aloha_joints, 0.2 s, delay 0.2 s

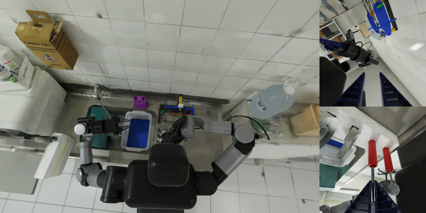R joints -102 -70 86 -130 -129 47 34, 175 0 275, -30 48 -82, -85 -53 0, 8. L joints -7 45 22 -100 137 88 7, 311 192 380, 16 -99 0, 89 14 44, 29. Camera 53 12 1326, 37 0 -93, 2 -100 1
[-0.130, 0.782, 0.386, -1.737, 2.383, 1.539, 0.122, 0.28, -1.773, -1.221, 1.504, -2.269, -2.245, 0.822, 0.598, 0.07]

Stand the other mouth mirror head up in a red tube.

[-0.130, 0.782, 0.386, -1.737, 2.383, 1.539, 0.122, 0.29, -1.758, -1.211, 1.520, -2.270, -2.224, 0.805, 0.593, 0.00]
